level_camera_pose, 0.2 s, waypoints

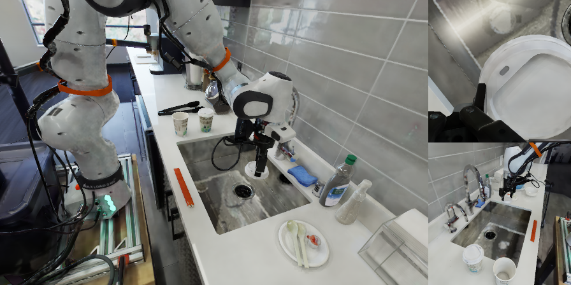R 190 507 587, -1 100 -1, 18 1 98, 78. Camera 628, 3 56 83, 100 -6 0
R547627397499600499518501598078

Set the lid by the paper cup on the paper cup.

R530622417500600500495500600055
